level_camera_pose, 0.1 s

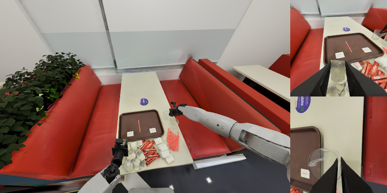R 249 774 543, -28 89 37, 96 24 15, 7. L -155 703 256, 6 41 91, 100 0 -7, 39. Base. Camera 847, 0 70 72, 100 0 0
R562694386472589537596524515007 L461676314506541591600500493039 B500500500

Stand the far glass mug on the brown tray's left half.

R561688386472589537596524515000 L461676314506541591600500493028
